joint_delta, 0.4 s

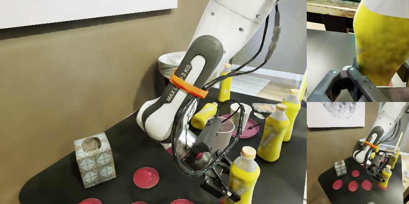R joints 23 44 -1 -109 8 95 3, 306 159 92, -83 -19 -52, -22 98 0, 60. Camera 219 573 564, 61 -65 -46, -75 -66 -5

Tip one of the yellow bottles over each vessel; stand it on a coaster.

R500500500500500500500527
